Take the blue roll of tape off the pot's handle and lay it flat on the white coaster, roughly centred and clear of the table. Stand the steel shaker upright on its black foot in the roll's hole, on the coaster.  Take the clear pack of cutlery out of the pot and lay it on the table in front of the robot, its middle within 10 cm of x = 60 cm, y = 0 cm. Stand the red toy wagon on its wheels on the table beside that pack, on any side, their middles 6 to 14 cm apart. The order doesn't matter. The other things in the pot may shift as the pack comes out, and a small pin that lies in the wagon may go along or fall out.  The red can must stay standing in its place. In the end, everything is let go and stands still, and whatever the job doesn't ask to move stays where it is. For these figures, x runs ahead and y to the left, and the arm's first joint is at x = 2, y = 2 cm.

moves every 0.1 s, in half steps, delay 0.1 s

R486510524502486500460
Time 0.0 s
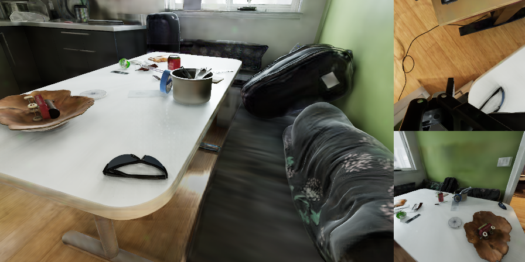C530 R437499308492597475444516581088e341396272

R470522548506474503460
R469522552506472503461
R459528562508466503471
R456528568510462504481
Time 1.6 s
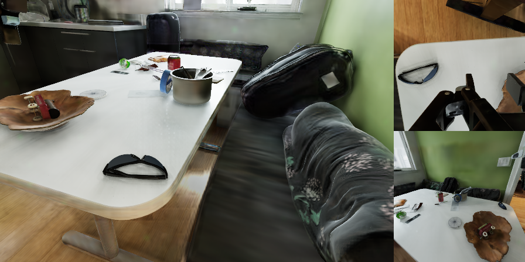C530 R417514341500599484406506534046e345395271

R464526557507466505500
R461528563507464505500
R458532568509462506500
R466528559509468506500
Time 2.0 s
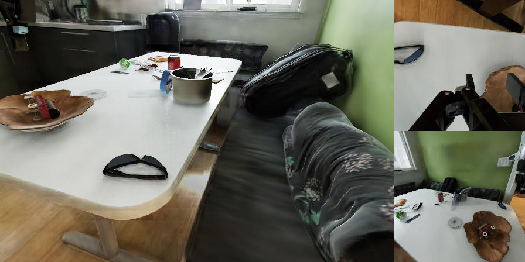C530 R411517350501599487401503516046e348395274

R461530563507466505500
R461532566509462506500
R466526559508466503500
R463528565507464505500
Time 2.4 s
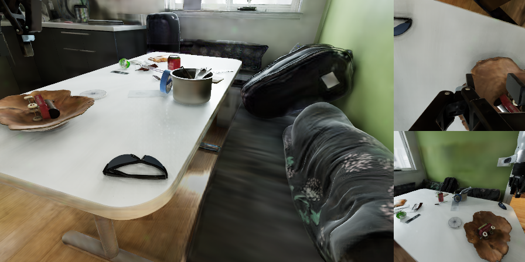C530 R406522359501600491400501499046e351394278

R460528570507462505500
R468524562507468505500
R466526569507466505500
R463528575507462505500
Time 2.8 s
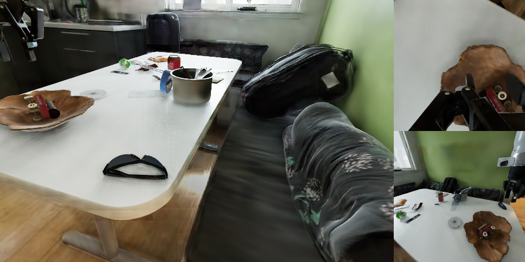C530 R399526367501600494402500482046e353394283

R470522568507466505500
R466526573507464505500
R463528577507462505500
R469524568507468505500
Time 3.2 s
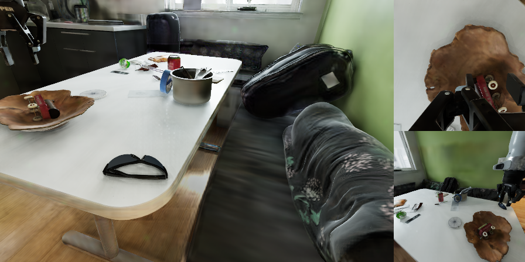C530 R394530376500600498406499465046e356395289

R468526570507466505500
R468526570507466505500
R470524568507468505500
R479518551506476503500
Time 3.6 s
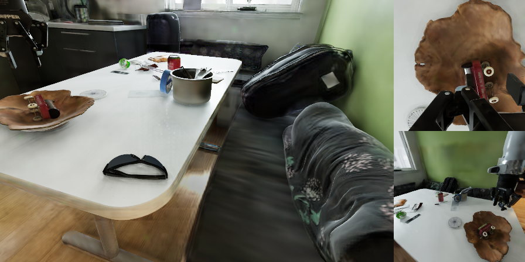C530 R389533384499600501414499450046e357396296

R482516546504480503500
R485514542504482503500
R485512540504482503500
R486510538506484503500
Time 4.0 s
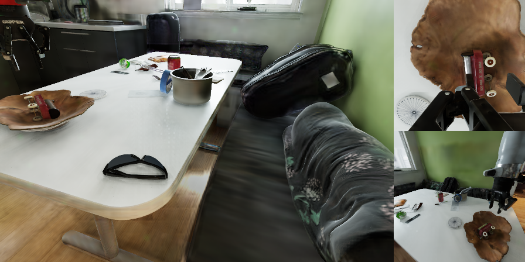C530 R386536389498600502419499441046e359397301

R486508534504486503500
R489508531504488503500
R489506531504488503500
R489506531504488503500
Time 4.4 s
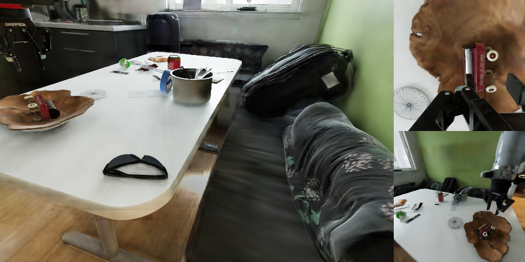C530 R384538393497600502423500436046e359398304

R490506527504490503500
R492504523504494503500
R495502517504496503500
R497500516
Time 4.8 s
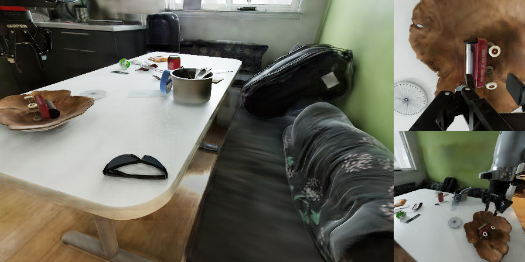C530 R383538395497600503425500433046e359398306

R498498514
R498498512
R498500510
R499500506
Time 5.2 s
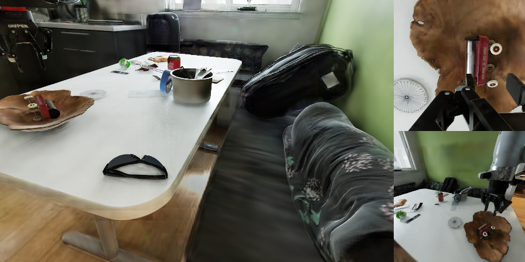C530 R382538396496600504426500433046e359398306

hold
hold
hold
hold
